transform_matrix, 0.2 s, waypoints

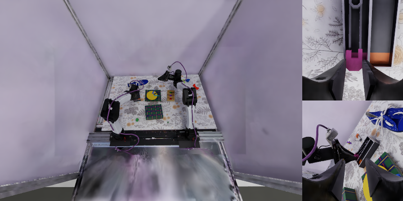R 545 -58 185, 28 96 1, 53 -15 -83, 34. L 388 206 53, 56 11 -82, 18 -98 -1, 24. Camera -169 10 958, 50 2 -86, 0 -100 -2
right matrix: 0.798 0.533 0.280 0.545 -0.239 -0.146 0.960 -0.058 0.553 -0.833 0.011 0.185; gripper: 0.034
left matrix: 0.811 0.179 0.557 0.388 0.141 -0.984 0.110 0.206 0.567 -0.011 -0.823 0.053; gripper: 0.024

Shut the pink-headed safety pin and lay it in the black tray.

right matrix: 0.800 0.531 0.280 0.545 -0.239 -0.147 0.960 -0.058 0.551 -0.835 0.010 0.184
left matrix: 0.796 0.181 0.578 0.394 0.147 -0.984 0.104 0.204 0.587 0.002 -0.809 0.050; gripper: 0.000
